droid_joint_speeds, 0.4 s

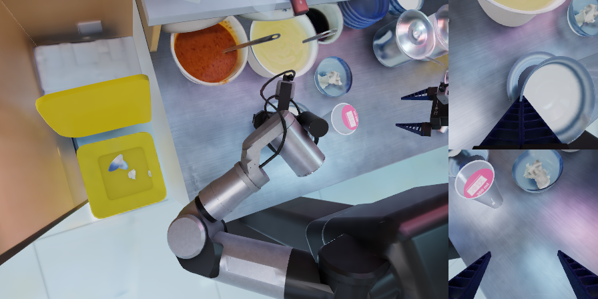R joints 29 -66 -31 -118 -102 73 -135, 243 -351 137, 28 52 -81, 74 -66 -17, 103. L joints -29 50 -23 -134 59 88 49, 316 98 132, 27 -40 -88, -40 -87 28, 3. Camera 278 495 887, -1 -30 -96, -25 -92 29

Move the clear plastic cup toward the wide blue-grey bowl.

[-0.02, -0.04, 0.00, 0.02, 0.00, 0.04, 0.03, 0.00, -0.02, -0.06, -0.03, 0.02, -0.03, 0.00, -0.07, 1.00]
